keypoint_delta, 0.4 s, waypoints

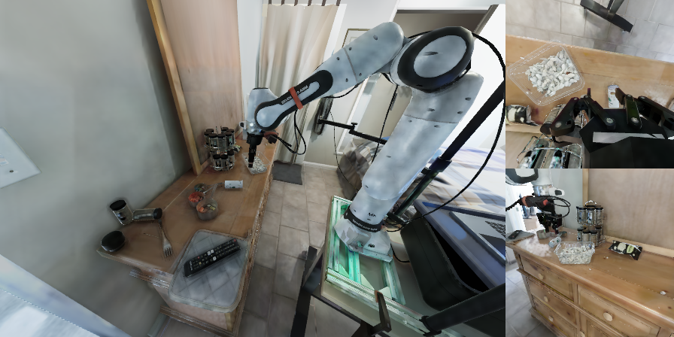R 9 390 666, -6 100 0, -7 0 -100, 59. Camera 801, 2 54 84, 100 -4 0

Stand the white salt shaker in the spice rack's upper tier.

R462525469506499497511501506
